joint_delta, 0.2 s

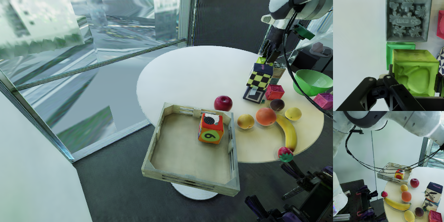R joints -20 45 -12 -78 11 121 -73, 648 -337 116, 1 3 -100, -72 70 2, 50. Camera 315 448 518, 58 -38 -72, -55 -84 0

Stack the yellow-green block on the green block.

R504509494522488491504460
